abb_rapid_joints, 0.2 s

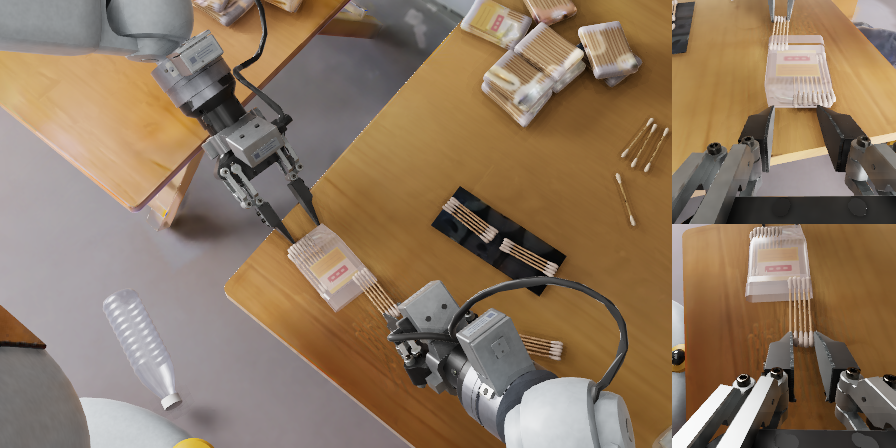R joints -45 35 -16 94 20 -12 -44, 392 -125 18, 17 69 -70, 97 -24 0, 19. L joints 12 -51 58 -67 -40 -22 54, 408 26 8, -17 -86 -49, -98 19 0, 36. Camera 126 -257 974, 30 24 -92, 63 -77 0
T_ROB_R: MoveAbsJ [-45.3,34.6,-16.3,94.3,20.4,-11.6,-44.1], vmax, fine, tool0;
T_ROB_R: g_MoveTo 18.8;
T_ROB_L: MoveAbsJ [11.9,-50.9,58.0,-66.5,-39.7,-21.6,54.4], vmax, fine, tool0;
T_ROB_L: g_MoveTo 36.4;

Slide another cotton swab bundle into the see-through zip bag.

T_ROB_R: MoveAbsJ [-44.7,35.7,-16.7,94.1,19.9,-12.4,-44.1], vmax, fine, tool0;
T_ROB_R: g_MoveTo 13.2;
T_ROB_L: g_MoveTo 36.2;
